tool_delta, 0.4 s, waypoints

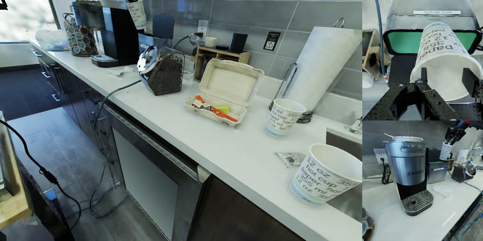R -238 -52 942, 49 79 38, -61 0 79, 53. Camera 302, 5 56 83, 100 -9 0

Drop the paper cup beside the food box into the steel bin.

R501500502500500500501
